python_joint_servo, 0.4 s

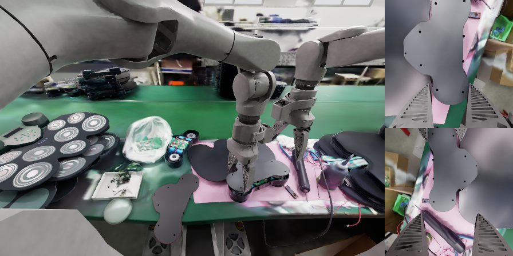R joints 40 -60 -136 -102 17 -11 77, 210 -331 140, -10 -3 -99, 93 35 -11, 119. L joints -21 -12 113 -68 -128 72 7, 112 -140 84, -9 -4 -100, -93 -36 10, 86. Base. Camera -234 26 558, 81 0 -59, 0 -100 1
right.servo_j([0.693, -1.048, -2.382, -1.775, 0.303, -0.197, 1.345])
right.gripper.move(0.119)
left.servo_j([-0.368, -0.202, 1.970, -1.191, -2.232, 1.260, 0.125])
left.gripper.move(0.086)
base.move(0.000, 0.000, 0.000)

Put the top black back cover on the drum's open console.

left.servo_j([-0.394, -0.257, 2.036, -1.154, -2.224, 1.223, 0.039])
left.gripper.move(0.072)
